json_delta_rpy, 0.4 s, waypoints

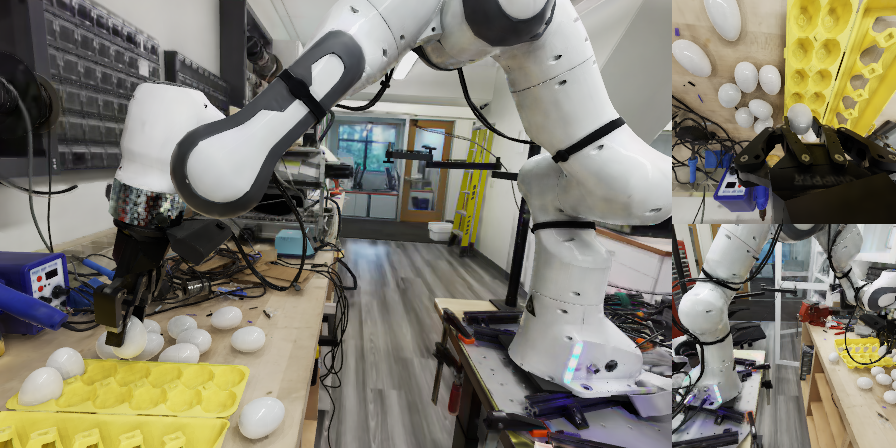R 701 151 104, 23 2 -97, -8 100 0, 44. Camera 391 575 366, 4 -98 -20, -100 -5 6

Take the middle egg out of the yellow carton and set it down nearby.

{"arm": {"position": {"x": -93.6, "y": -114.2, "z": 11.7}, "rotation": {"roll": -2.8, "pitch": 27.6, "yaw": -0.6}, "grip": 0.04}}
